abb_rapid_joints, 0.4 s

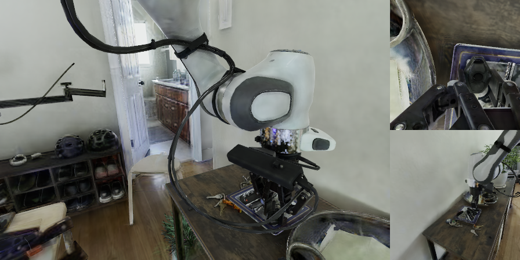R joints -11 32 3 -113 -3 146 -18, 604 -82 37, 0 0 -100, -21 98 0, 35. Camera 287 -367 376, 39 87 -31, 90 -43 -5
MoveAbsJ [-11.0,31.9,3.1,-113.2,-3.1,146.0,-18.5], vmax, fine, tool0;
g_MoveTo 34.9;

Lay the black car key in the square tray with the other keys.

MoveAbsJ [-10.7,32.3,2.9,-112.6,-3.2,146.2,-18.5], vmax, fine, tool0;
g_MoveTo 0.0;
